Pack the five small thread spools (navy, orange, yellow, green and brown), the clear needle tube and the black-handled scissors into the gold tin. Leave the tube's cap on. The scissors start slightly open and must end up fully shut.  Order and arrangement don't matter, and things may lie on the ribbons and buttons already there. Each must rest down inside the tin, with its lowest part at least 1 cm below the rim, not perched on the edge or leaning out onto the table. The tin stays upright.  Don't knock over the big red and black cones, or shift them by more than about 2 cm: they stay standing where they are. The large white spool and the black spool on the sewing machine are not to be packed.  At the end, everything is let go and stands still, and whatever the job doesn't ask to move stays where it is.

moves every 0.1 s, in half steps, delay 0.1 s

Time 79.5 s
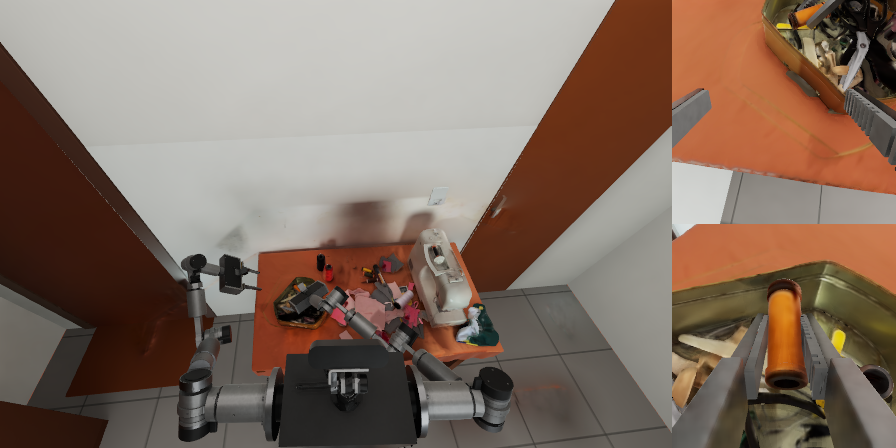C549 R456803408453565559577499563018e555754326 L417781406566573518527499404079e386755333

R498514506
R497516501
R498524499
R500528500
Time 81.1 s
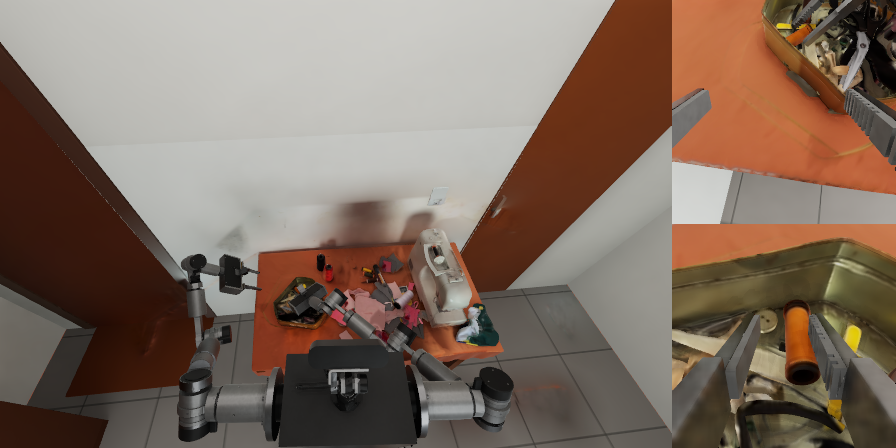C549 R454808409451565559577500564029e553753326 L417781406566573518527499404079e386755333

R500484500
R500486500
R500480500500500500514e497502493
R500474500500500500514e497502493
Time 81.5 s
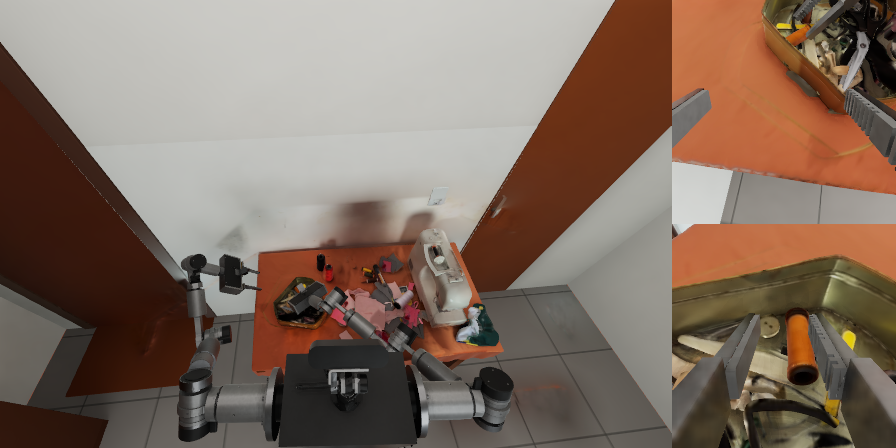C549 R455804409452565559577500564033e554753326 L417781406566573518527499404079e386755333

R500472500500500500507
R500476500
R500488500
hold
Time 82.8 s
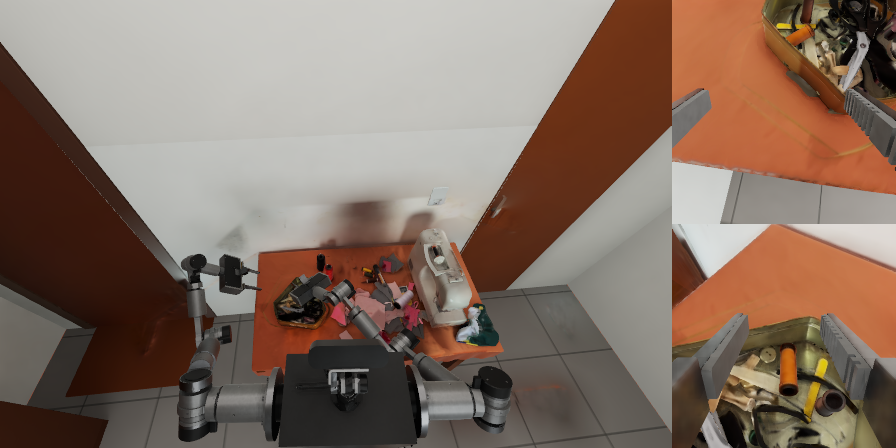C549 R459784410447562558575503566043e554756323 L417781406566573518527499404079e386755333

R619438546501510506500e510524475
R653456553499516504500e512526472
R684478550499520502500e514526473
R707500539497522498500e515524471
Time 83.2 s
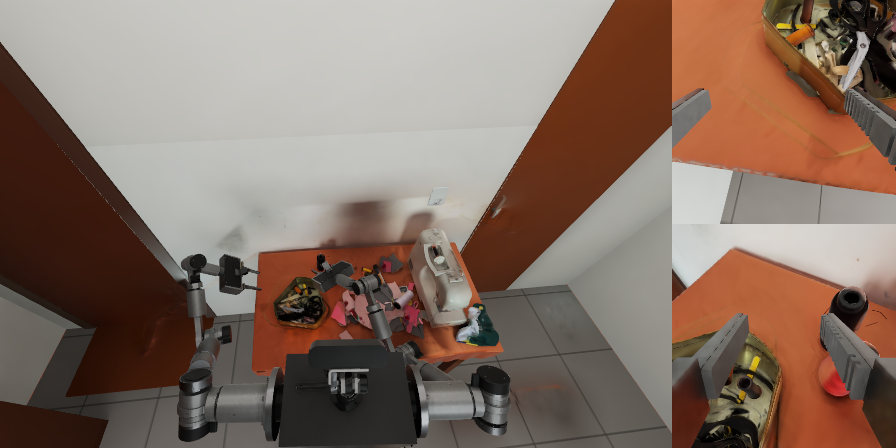C549 R486772420450559563580506559043e557761318 L417781406566573518527499404079e386755333

R720522523495524494500e514522473
R721536504492526490500e514520473
R707548485490524490500e514518476
R683550471490522490500e512516479
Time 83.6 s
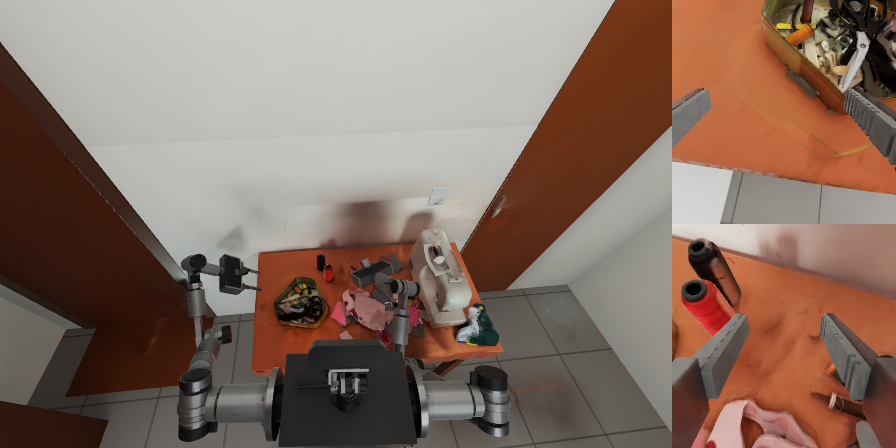C549 R527775424462563568589503546043e559765313 L417781406566573518527499404079e386755333

R653544465490518490500e511514481
R613534466491512492500e509510487
R565522477495508497500e504506491
R521510490e502502494
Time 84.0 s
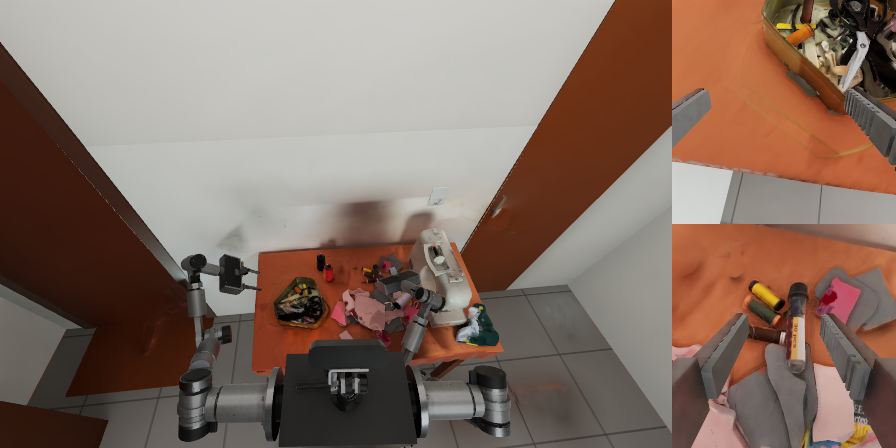C549 R559784418476570567594500534043e561768309 L417781406566573518527499404079e386755333

R504502498
hold
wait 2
R500512507e502500501
R498546520494502498500e504502501
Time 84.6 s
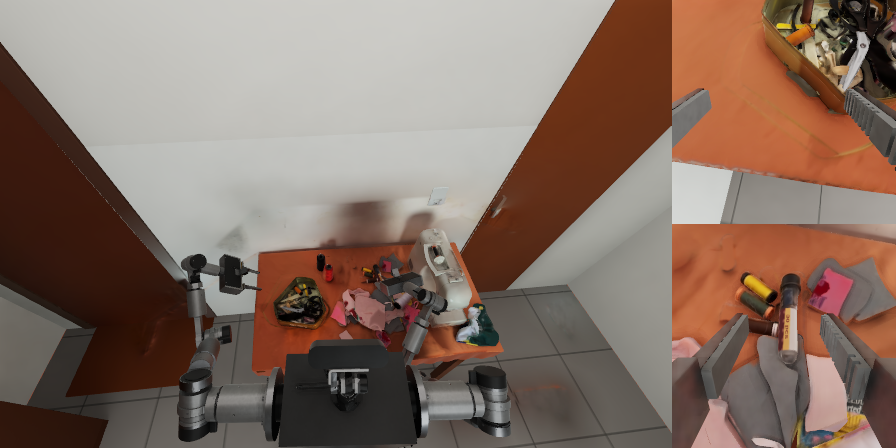C549 R562786417477571567594500533043e562769309 L417781406566573518527499404079e386755333

R496582531491504496500e509504504
R497600532491506496500e510504502
R496596524490504498500e509504504
R495564514492502497500e507502505
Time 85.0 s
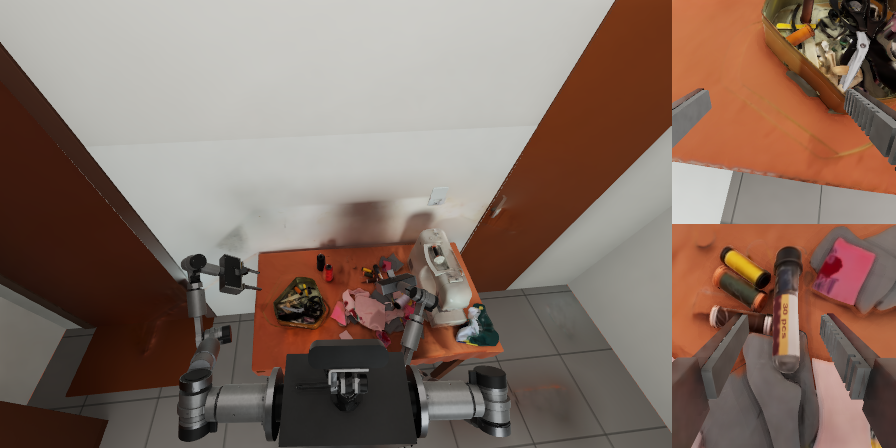C549 R561803423480575563595500530043e563769309 L417781406566573518527499404079e386755333

R498526506e503502499
R500506500
hold
hold
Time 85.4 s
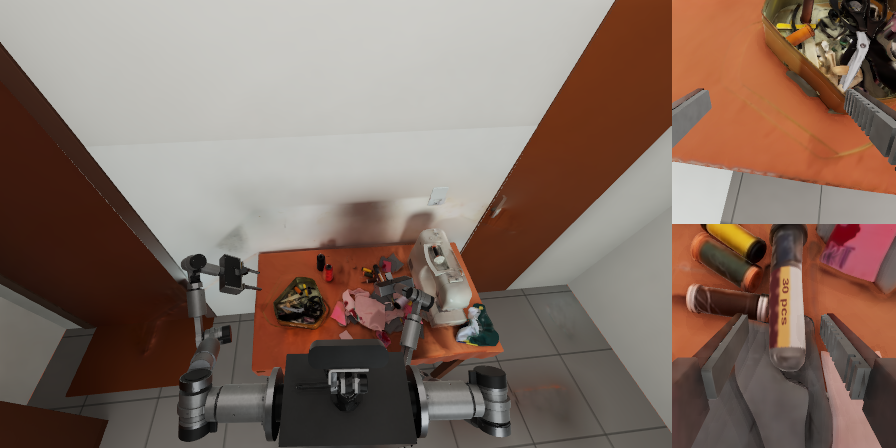C549 R561809423481577560596500530043e564770309 L417781406566573518527499404079e386755333

hold
R499500502
R501504503501500503500
R502514501
R500524500
R500528500
R500526500
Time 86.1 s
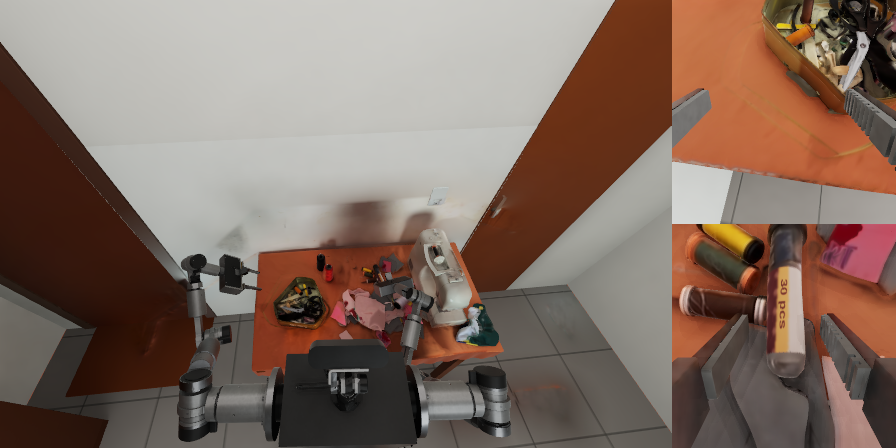C549 R561812424481577561596500530043e565770309 L417781406566573518527499404079e386755333

R500518500
R500510500
R500506500500500500466
R500502500500500500466
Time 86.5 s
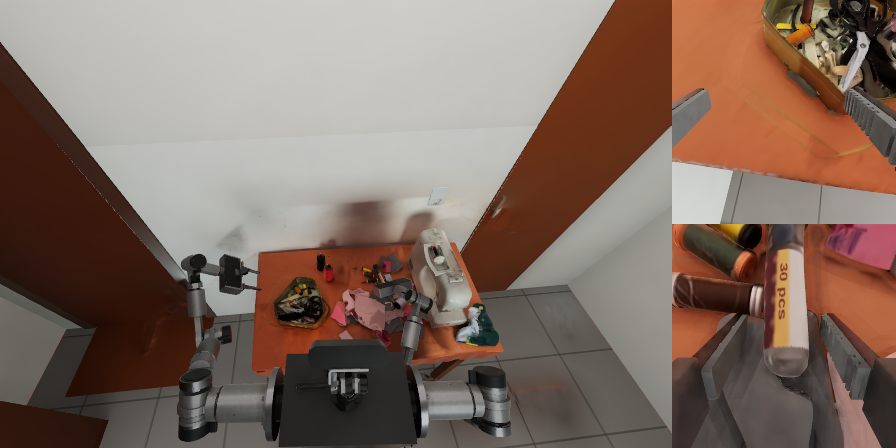C549 R561815425481577561596500529043e565771308 L417781406566573518527499404079e386755333

R500500500500500500476
R501502498501500498488
R501502498501500498488
R498502499500500500489
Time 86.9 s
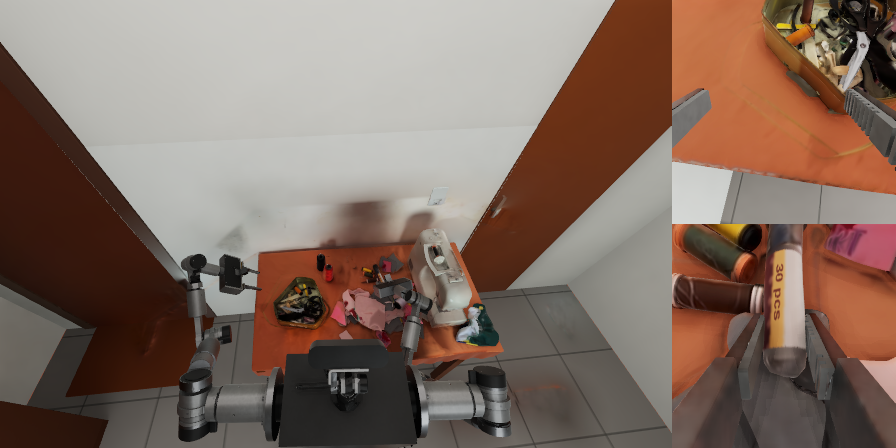C549 R561815425481576562596500529022e565771308 L417781406566573518527499404079e386755333

R500488500
R500476500
R500472500
R500474500
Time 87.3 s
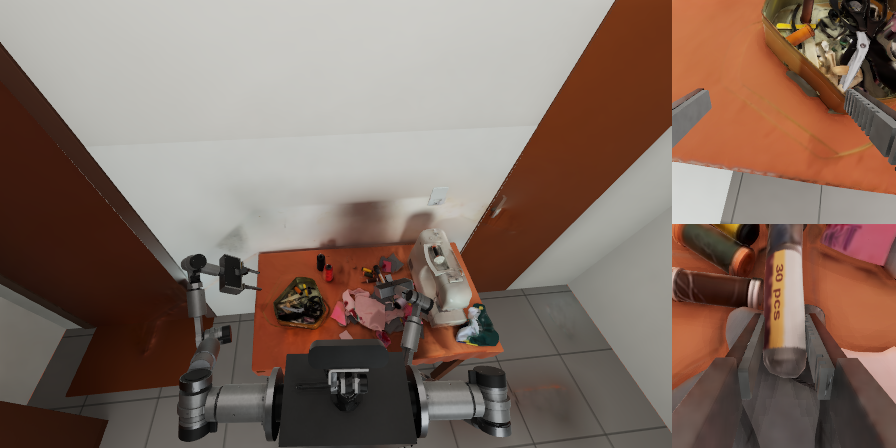C549 R562814424481577561596500529022e565771308 L417781406566573518527499404079e386755333

R501474498
R500474493
R501474491
R501472491
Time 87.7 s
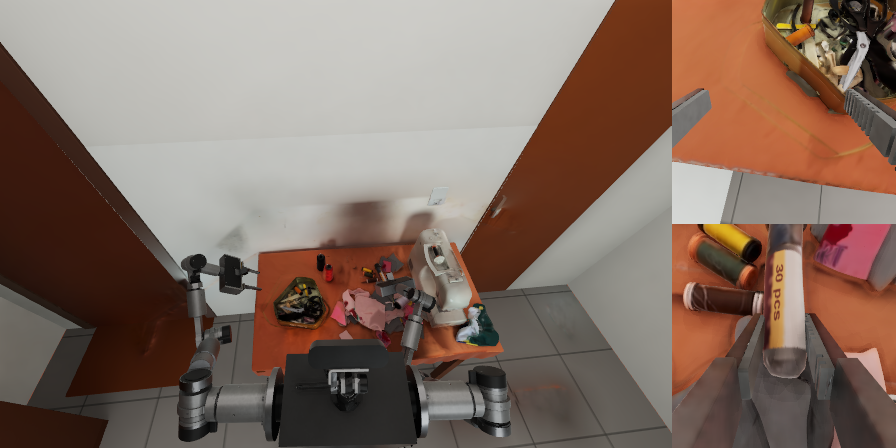C549 R562808423481577561596500529022e564770309 L417781406566573518527499404079e386755333

R501472491
R503472492
R502482494
R502482494
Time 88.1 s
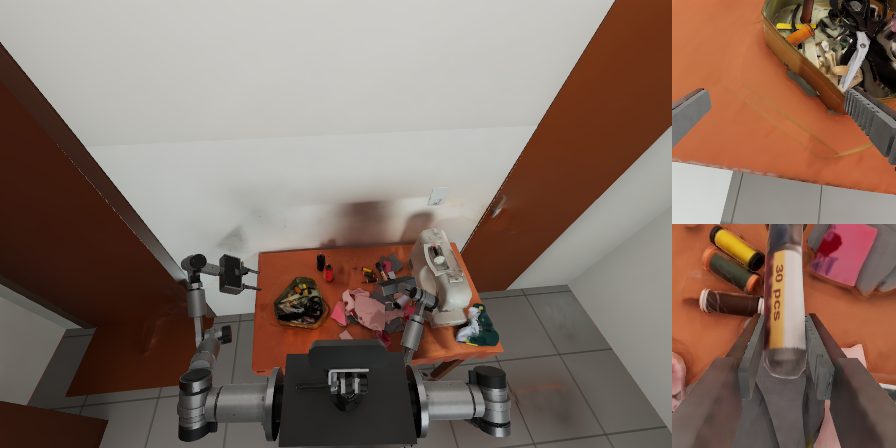C549 R563803421481577561596500529022e563769309 L417781406566573518527499404079e386755333

R501476491
R501472491
R503472492
R503472492
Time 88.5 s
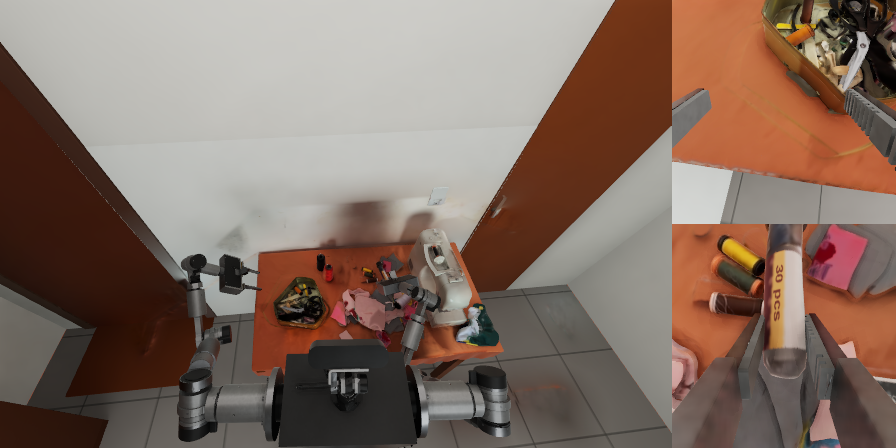C549 R563798419481577561596500529022e562769310 L417781406566573518527499404079e386755333

R501472491
R501482496
R500492500
hold
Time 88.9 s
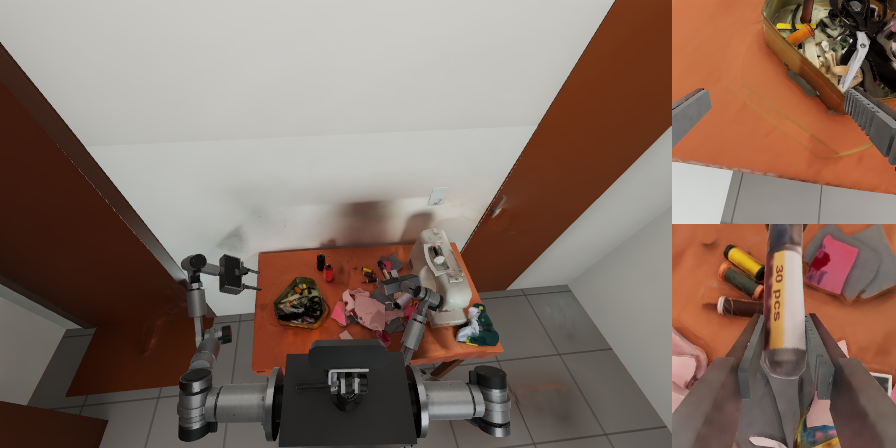C549 R564794418481577561596500529022e562768311 L417781406566573518527499404079e386755333

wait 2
R475492505502496501490e498498503
R412472512505480503490e494492508
R333450513510460507490e490486518
R268432498512444511490e487482523
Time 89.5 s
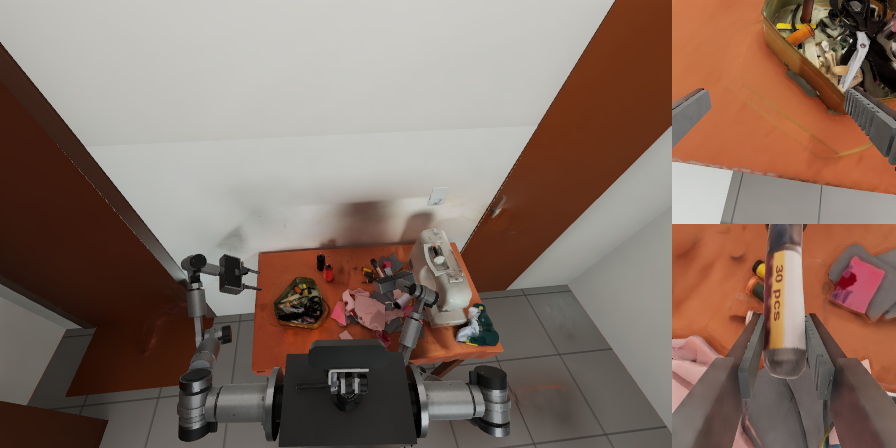C549 R551790419474575561592501539022e561767312 L417781406566573518527499404079e386755333

R232430465512434508490e483476527
R228442426508430503490e482474529
R249466392504430498490e484472530
R289494373500436493490e485474529
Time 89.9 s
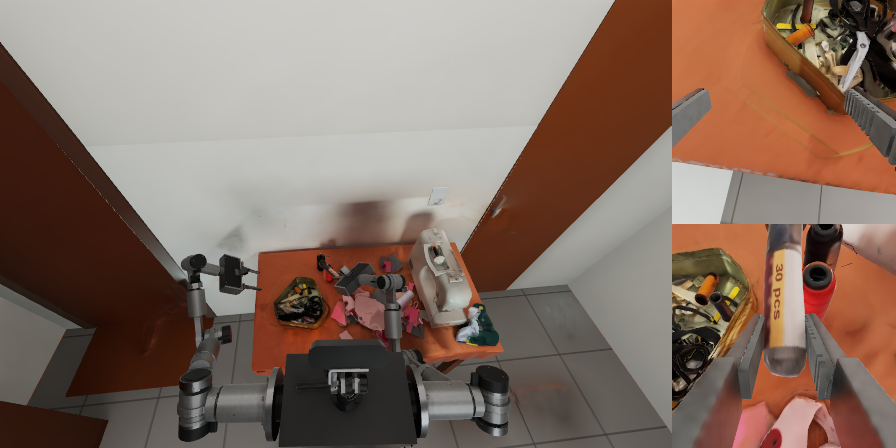C549 R496778408444570545563501577022e558762318 L417781406566573518527499404079e386755333

R336518372498446489490e487476525
R386532387495456487490e490478522
R430532415495468487490e492482519
R464522451497482493490e496490509
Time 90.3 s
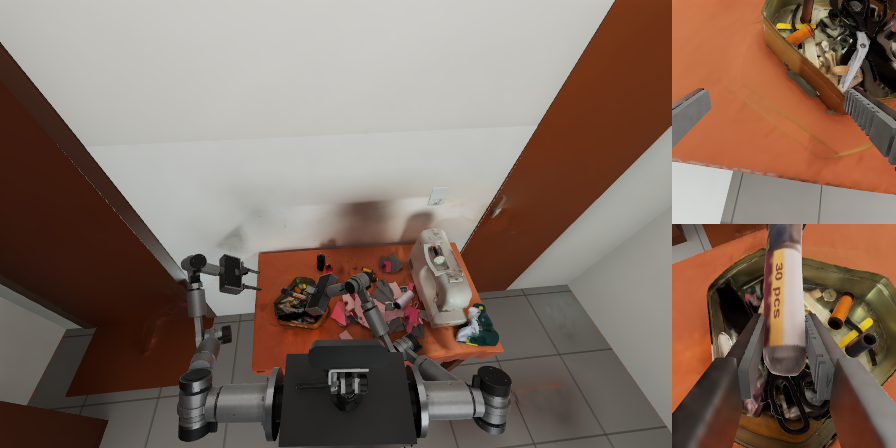C549 R465782384438576520530500595022e555757323 L417781406566573518527499404079e386755333

R485508483499494497490e499498502
R497502498
hold
hold
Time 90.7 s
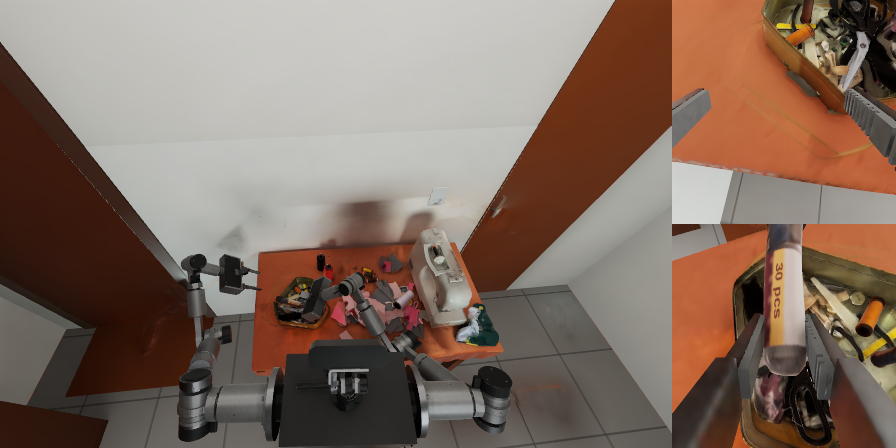C549 R461784379439578516525500597022e555756324 L417781406566573518527499404079e386755333

hold
R498512499
R498522499
R499528497
R499530497
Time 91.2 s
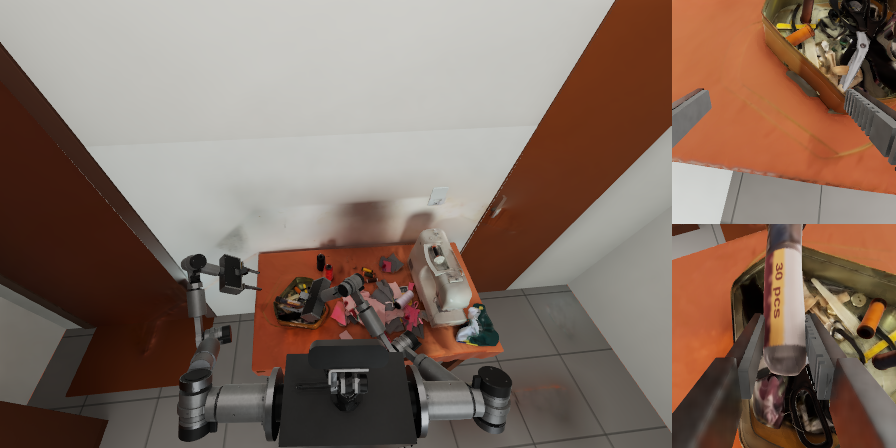C549 R461785379439577517525499597022e555756323 L417781406566573518527499404079e386755333

R498530499
R498528499
R499526497e514512500
R501526498e516512501
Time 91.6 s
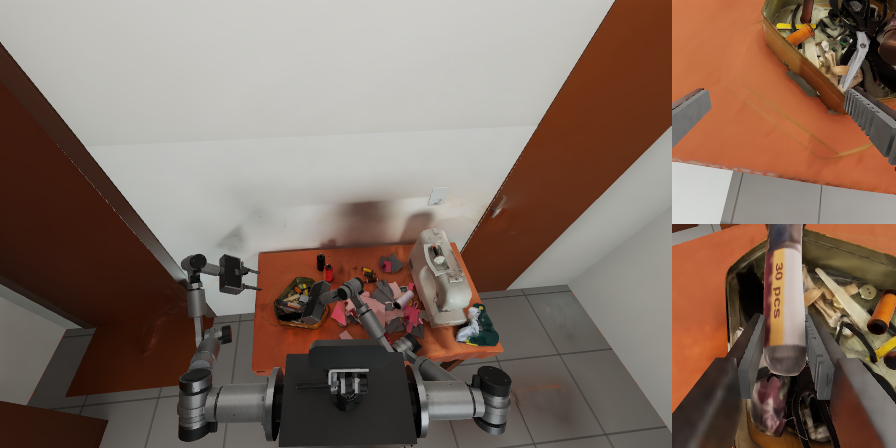C549 R460791379439577517525499597022e556758321 L417781406566573518527499404079e386755333

R500528500
R498528499499500502490
R498530499
R498530499
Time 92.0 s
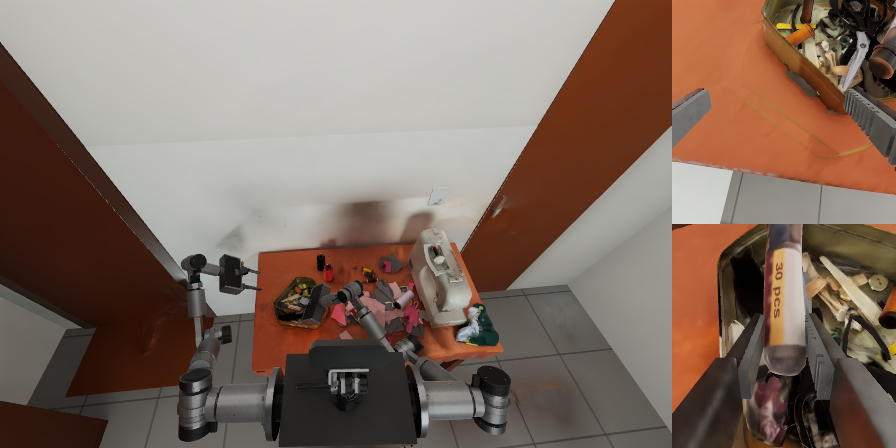C549 R460797379438577516525500597022e558760321 L417781406566573518527499404079e386755333

R498528496
R499526497
R500526500
R500526500
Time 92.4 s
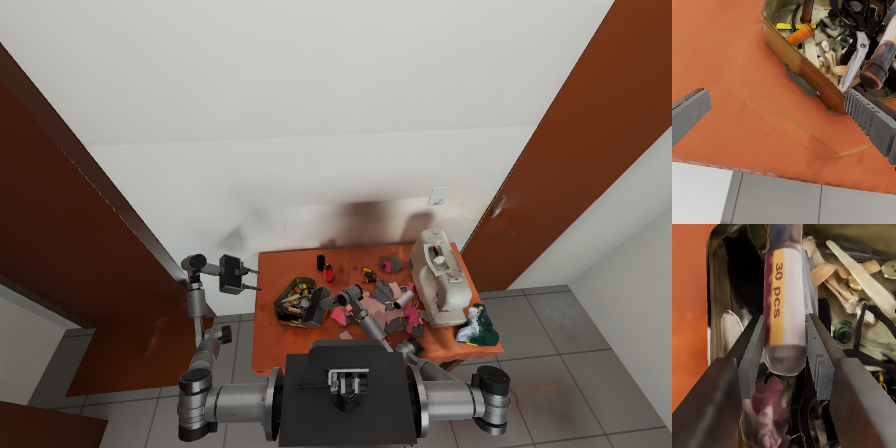C549 R460802379438577516525500597022e558762320 L417781406566573518527499404079e386755333

R500526500
R500518500
R500510500
R500510500
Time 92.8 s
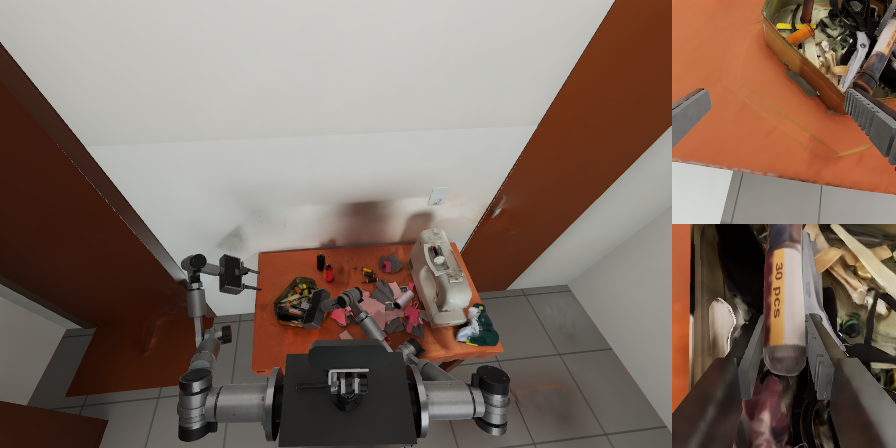C549 R460807379438577516525500597022e559763319 L417781406566573518527499404079e386755333

R501506498502500501514e509504504
R501502498502500501511e509504504
R500502500500500500505
hold
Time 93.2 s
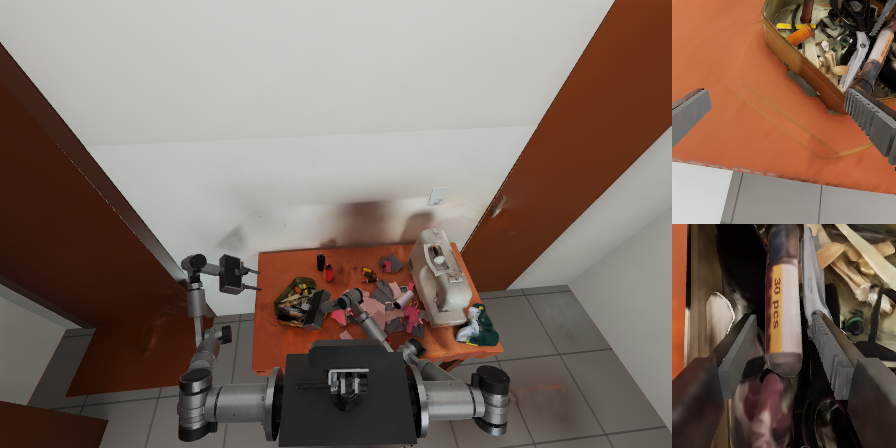C549 R460808378438577517525499597033e560764319 L417781406566573518527499404079e386755333

hold
hold
R500488500
R500476500
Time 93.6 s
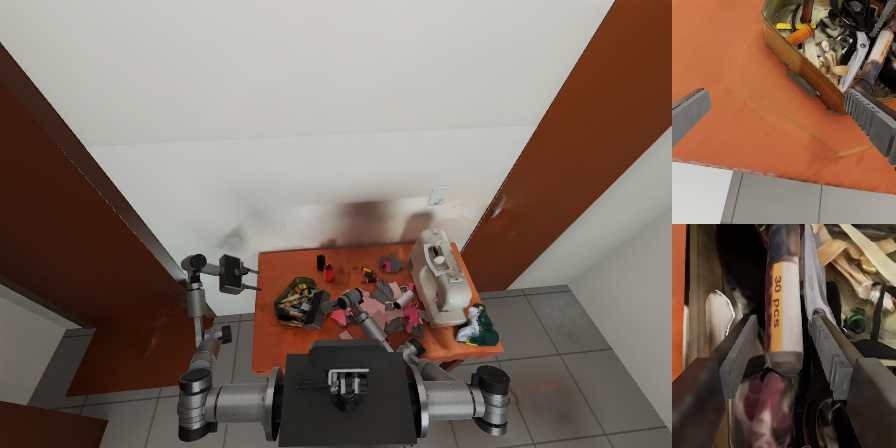C549 R460809378438577517525499597032e560764319 L417781406566573518527499404079e386755333

R500472500
R500476500
R500474500
R499472502
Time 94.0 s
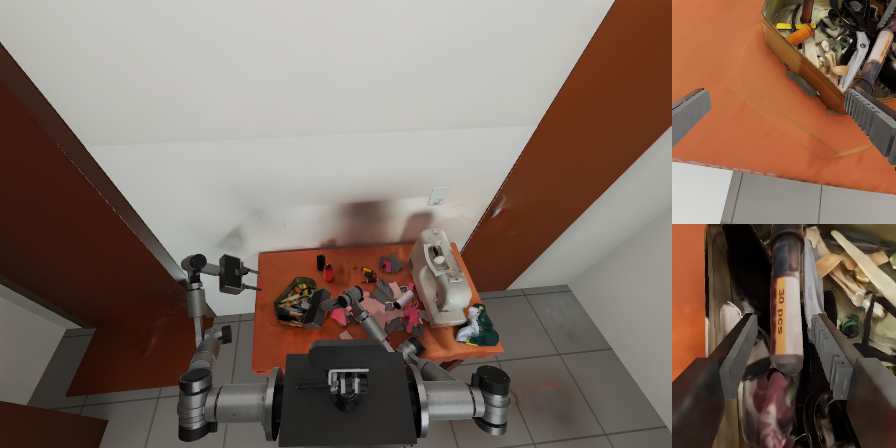C549 R460804378438577516525500597032e560763320 L417781406566573518527499404079e386755333

R499482502
R500488500500500500540
R500486500500500500540
R500490500500500500538
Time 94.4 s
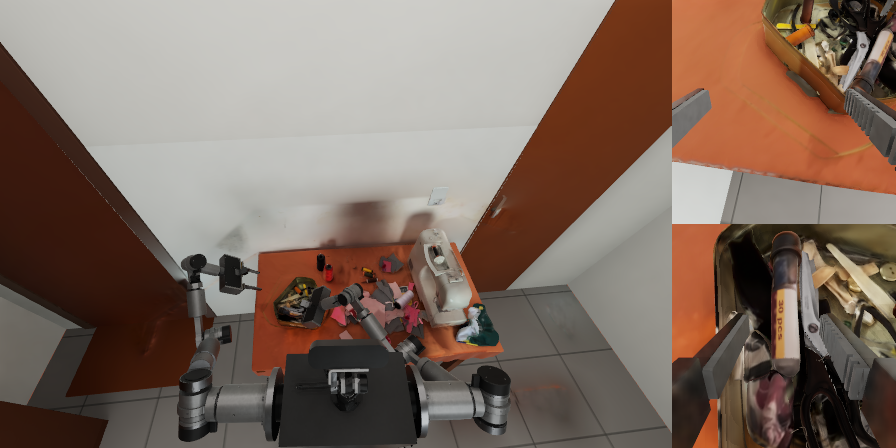C549 R460800378438577516525500597042e559762321 L417781406566573518527499404079e386755333

R500498500500500500525
R500500500500500500512
hold
hold
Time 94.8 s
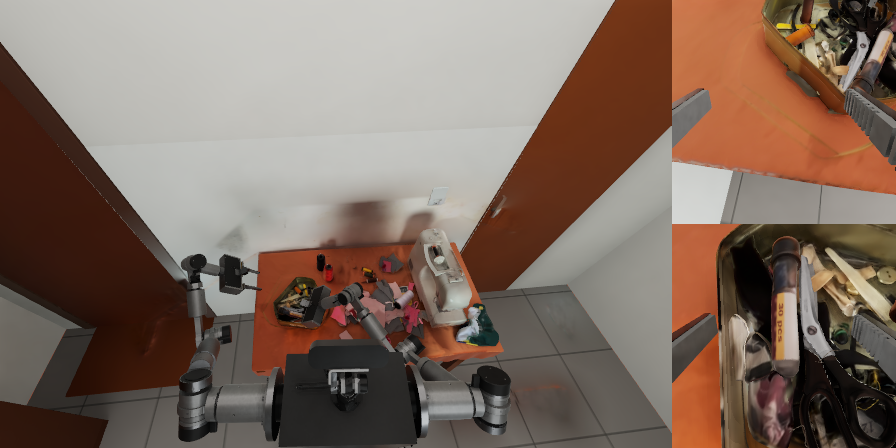C549 R460799378438577516525500597080e559761321 L417781406566573518527499404079e386755333

hold
R505500506498504499500e499498502
R520500524498512496500e499498504
R540498547497524493500e503496507
R561496569497536491500e504494512
R584494585496544488500e504492515
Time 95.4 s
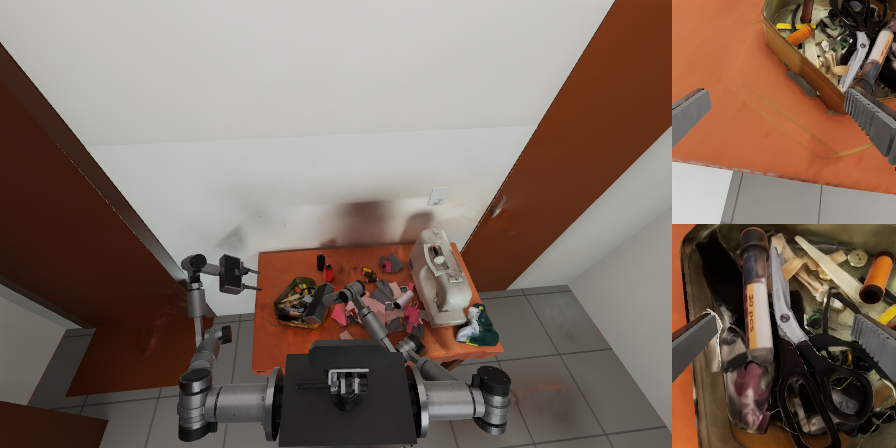C549 R466799385443579522538501593080e559761322 L417781406566573518527499404079e386755333

R604488596496554488500e506490516
R621482603497562491500e507490517
R635476603497568493500e509490518
R646470599499572494500e508488520
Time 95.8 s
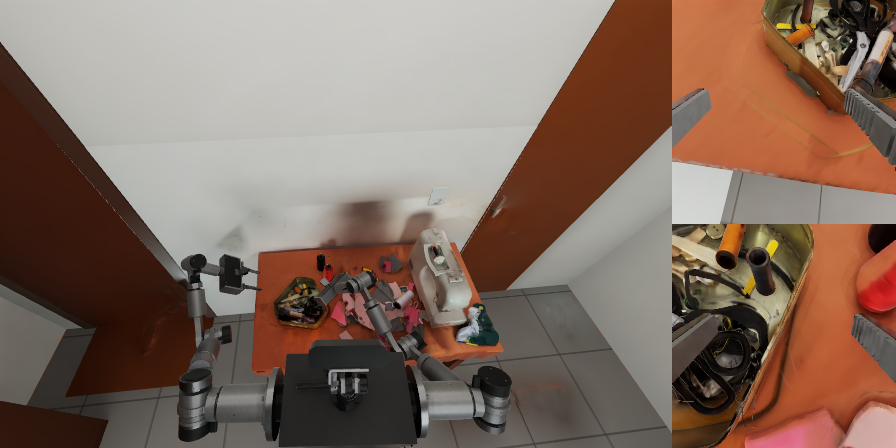C549 R485796403460584538568499573080e560759325 L417781406566573518527499404079e386755333

R649466586501574496500e506488519
R650462572503572499500e507488517
R644462559504568501500e509490516
R630466544503562502500e506490516
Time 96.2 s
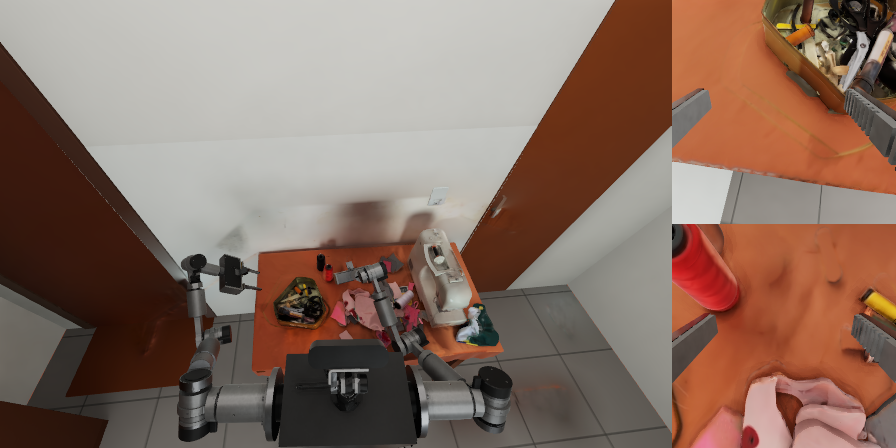C549 R521788423491584553598498520080e562756329 L417781406566573518527499404079e386755333

R608470531505550503500e505490513
R580478519503538502500e504494508
R548486509502522501500e501494506
R517494504503508499500e501498503
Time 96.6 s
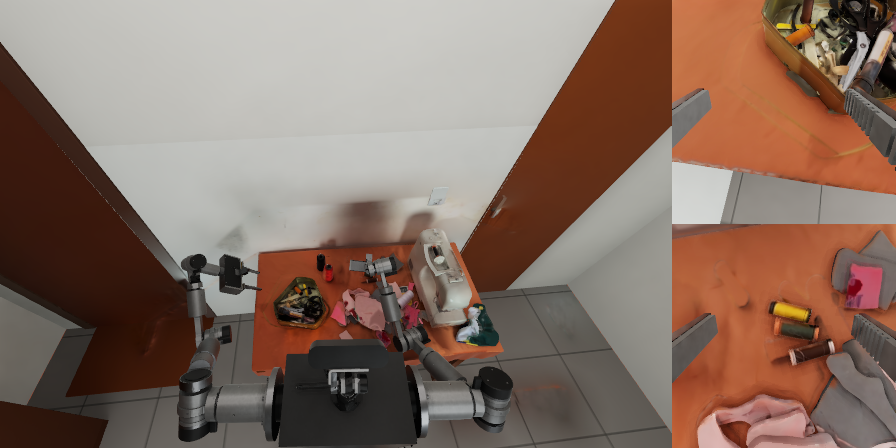C549 R540783429507583556599499488080e563755332 L417781406566573518527499404079e386755333

hold
hold
hold
hold
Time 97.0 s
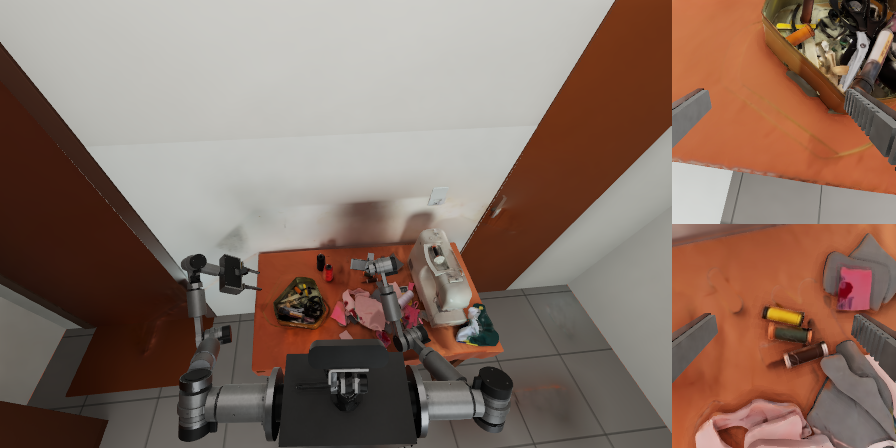C549 R542782429509582556599499484080e563755332 L417781406566573518527499404079e386755333

R502510508e502498504
R502540528e510500507
R505576545e516500511
R506600551e521500512
R510608546e520500514
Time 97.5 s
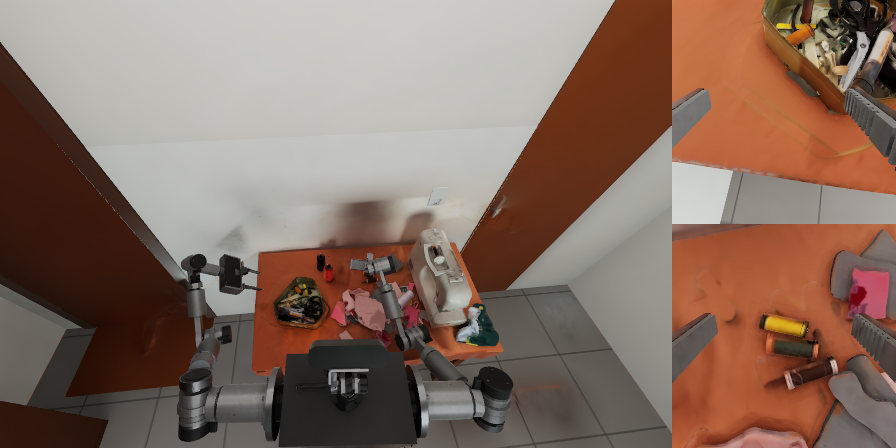C549 R543793436510582557599499485080e565755333 L417781406566573518527499404079e386755333

R512596532e518500513
R507564517e512500508
R503524507e504498505
hold
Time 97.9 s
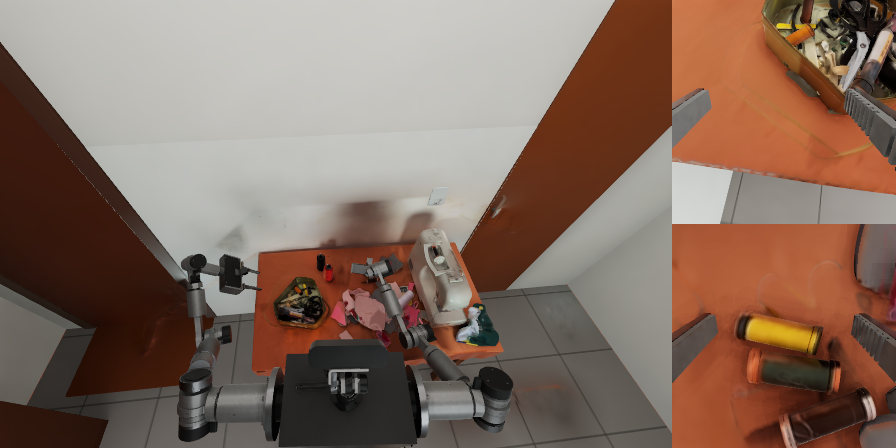C549 R545810442510582556599499484080e569755335 L417781406566573518527499404079e386755333

hold
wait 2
R496502502497500501500
R493504503
R496514502
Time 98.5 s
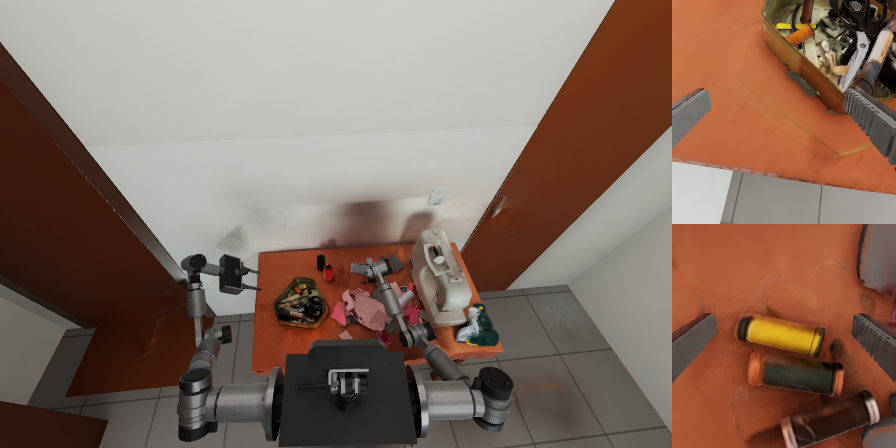C549 R545811442510583555599499484080e569755336 L417781406566573518527499404079e386755333

R499524502
R502528501
R500520500
R500512500
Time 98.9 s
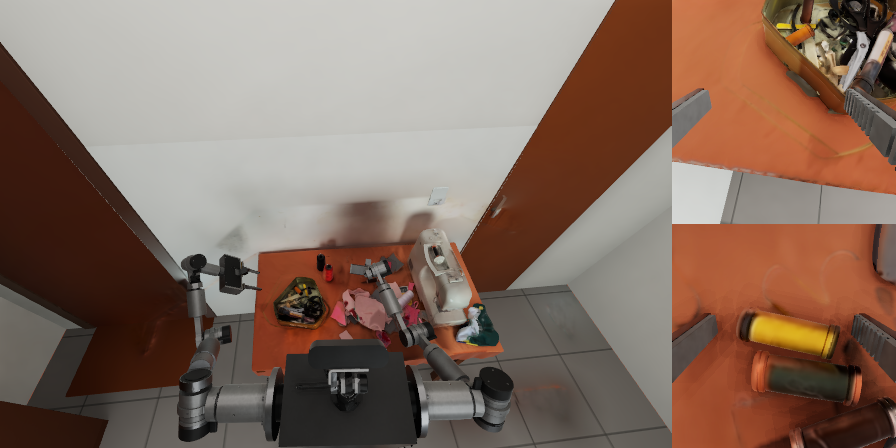C549 R544814443509583555599499484080e569754336 L417781406566573518527499404079e386755333

R500510500
R500506500500498500462
R502502501500500500462
R502500501500500500472
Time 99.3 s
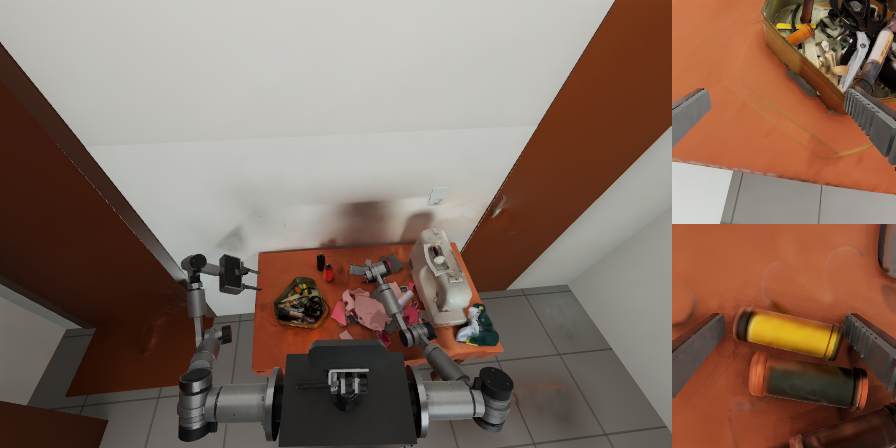C549 R544816443509582556599499485065e569754336 L417781406566573518527499404079e386755333

R501500498500500500485
R501502498500500500485
R500502500500500500485
R500488500
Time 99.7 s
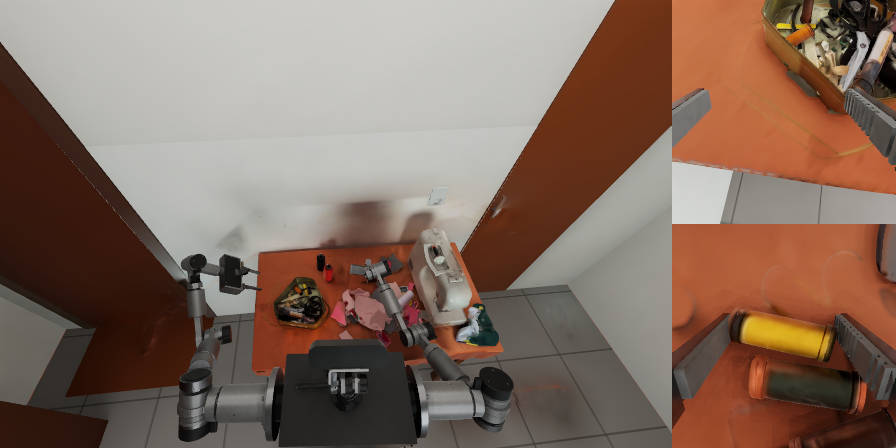C549 R544816443509582556599500485059e569754336 L417781406566573518527499404079e386755333

R500474500
R500472500
R500476500
R501476498
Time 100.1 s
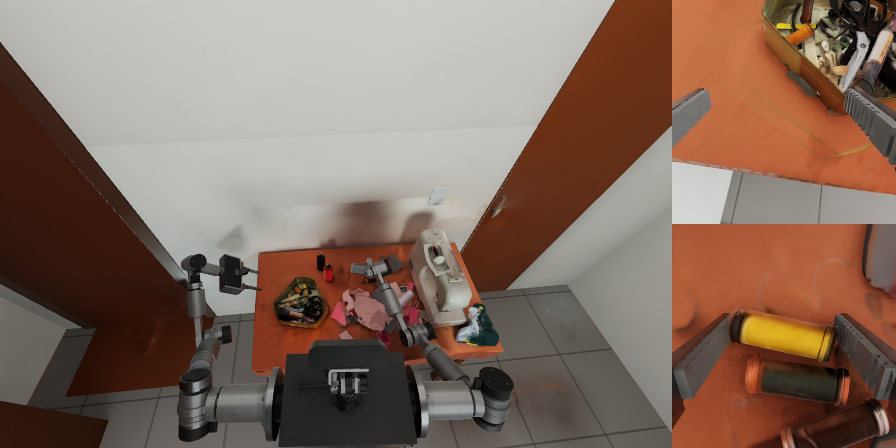C549 R545813443510583556599499484059e569754336 L417781406566573518527499404079e386755333

R502474497
R502472497
R502478497
R501490498
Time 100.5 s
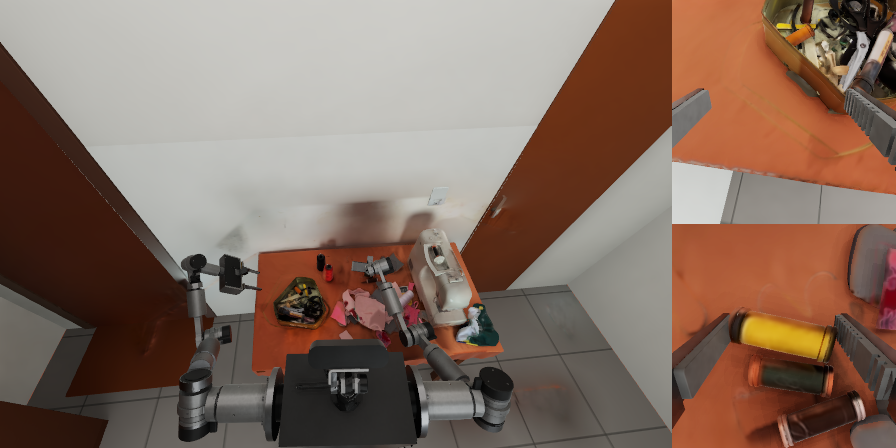C549 R546807442510583556599499484059e569754336 L417781406566573518527499404079e386755333

Re491498496
Re491498496
hold
hold
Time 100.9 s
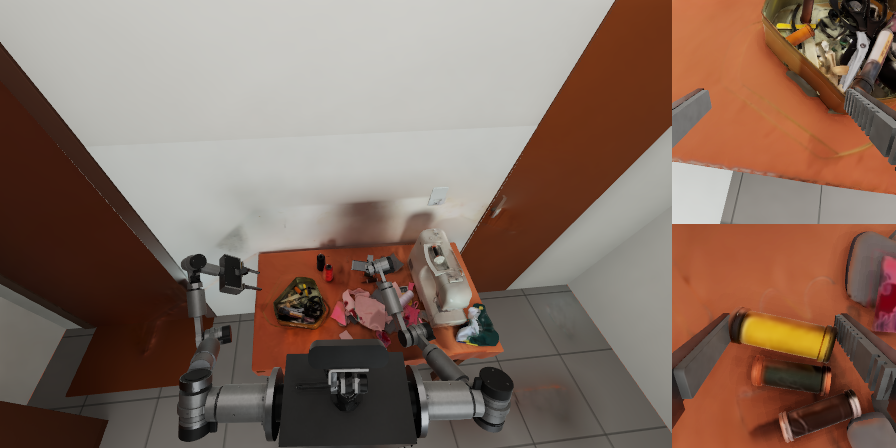C549 R545806442509583556599499484059e568754336 L417781406566573518527499404079e386755333

hold
R486496493503498499490e496506492
R450486470507490497490e487524469
R401474439514478497490e477540445
R361464406517470500490e474550426
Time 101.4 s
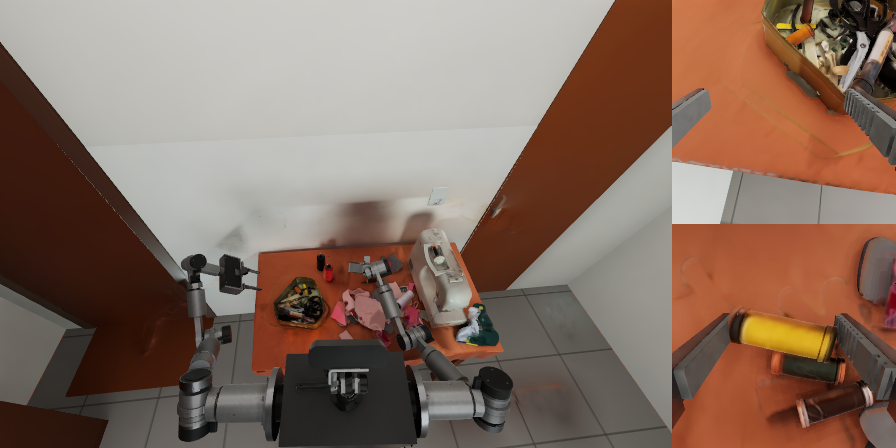C549 R541803441509581559599499487059e567756333 L417781406566573518527499404079e386755333

R342458383515468503490e473544420
R356458385513470506490e476532430
R404470417508480506490e487522452
R463490465502492504490e495508479
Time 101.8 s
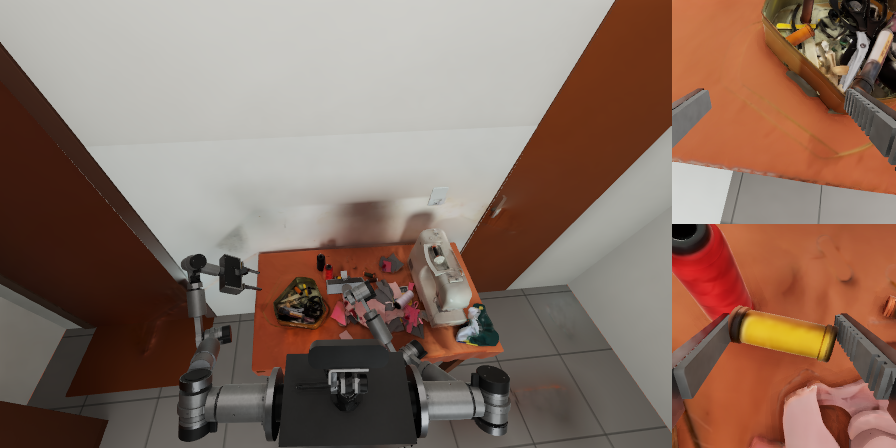C549 R508794417491573568599501511059e561765318 L417781406566573518527499404079e386755333

R495498494
hold
hold
hold
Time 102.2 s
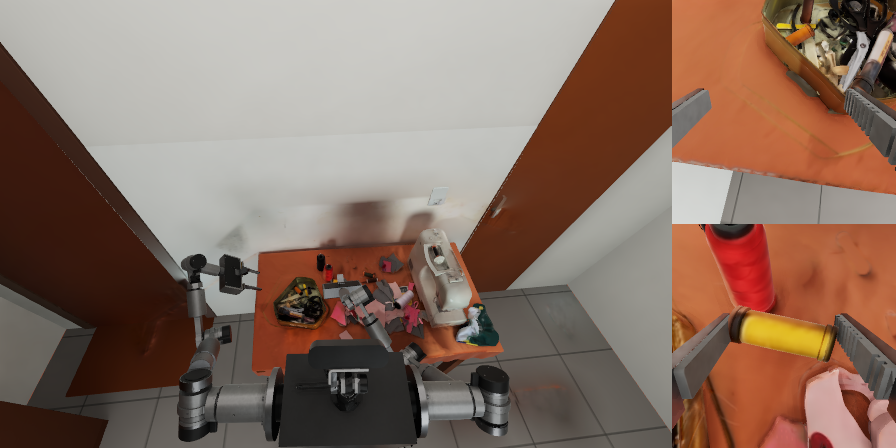C549 R505793414489572568599502513059e560765316 L417781406566573518527499404079e386755333

R475498497503494499490e497498501
R410496489510482502490e486490503
R341496473518470503490e477482506
R309500456522462503490e470474508
R322508445522462503490e471476507
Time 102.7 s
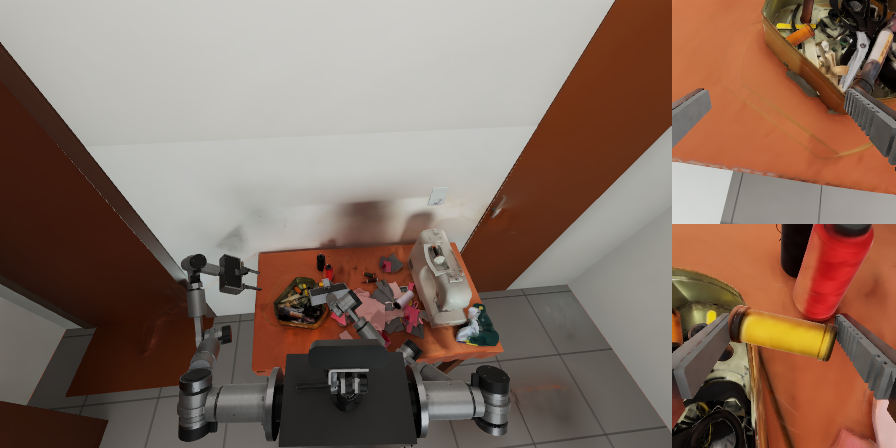C549 R483794410477566572596501529059e557763316 L417781406566573518527499404079e386755333

R363514449516468501490e475478505
R416510466509480501490e482484505
R467504487504494501490e493494503
R494500498
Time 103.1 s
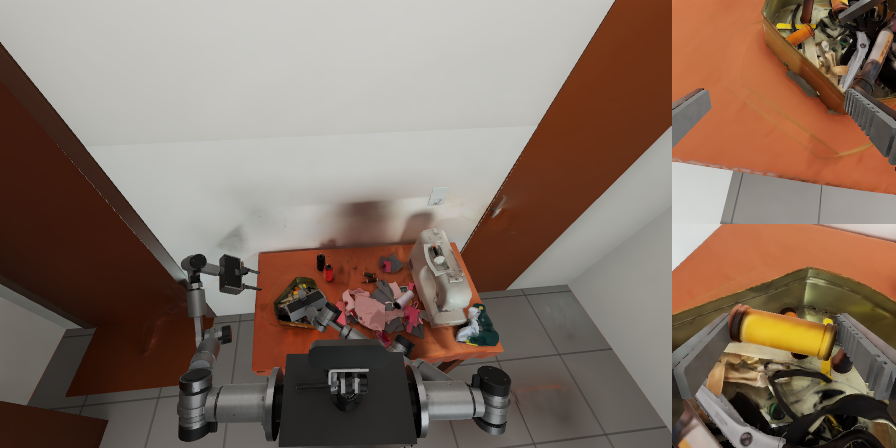C549 R458796401463558572589499547059e553759317 L417781406566573518527499404079e386755333

hold
hold
hold
R502512504
R503524507
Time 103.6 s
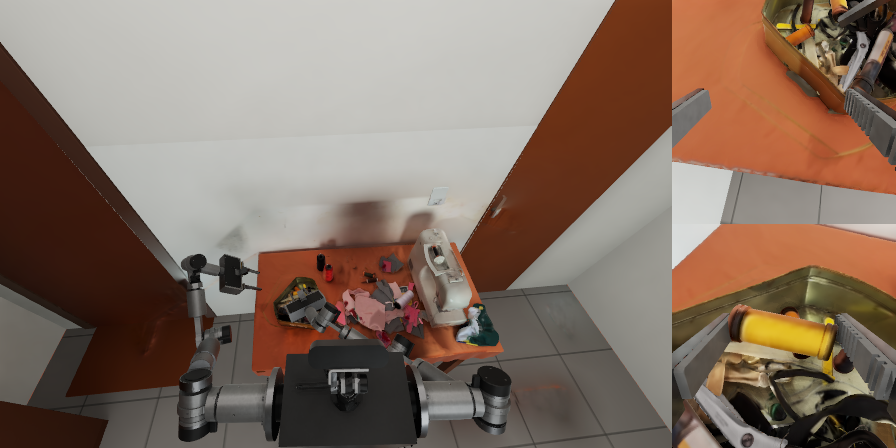C549 R458796401463558572589499546059e552759317 L417781406566573518527499404079e386755333

R504528508
R505526506
R505526506499498502490
R504528508
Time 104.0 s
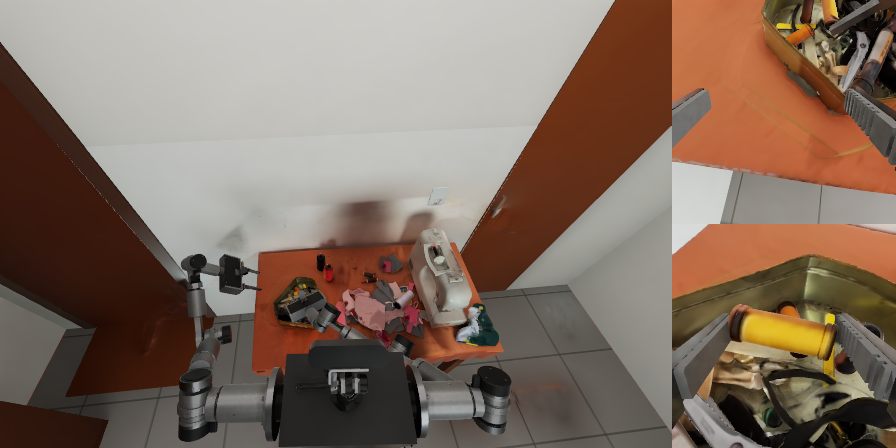C549 R458800403462557573588499547059e553759318 L417781406566573518527499404079e386755333

R504522505
R501520503
R500526500
R500528500
